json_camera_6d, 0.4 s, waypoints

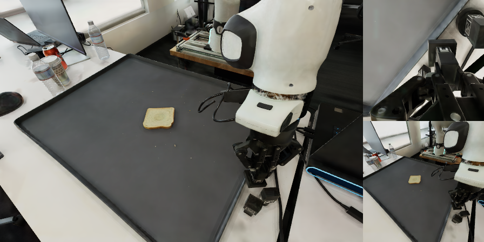R 180 117 402, 8 82 57, 100 -8 -3, 20. Camera 463, -6 -68 -73
{"arm": {"position": [0.180, 0.117, 0.402], "rotation": [-0.024, -0.568, 0.823, 0.997, -0.079, -0.026], "gripper": 0.020}}

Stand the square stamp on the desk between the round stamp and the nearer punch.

{"arm": {"position": [0.177, 0.117, 0.403], "rotation": [-0.019, -0.567, 0.823, 0.997, -0.073, -0.026], "gripper": 0.000}}
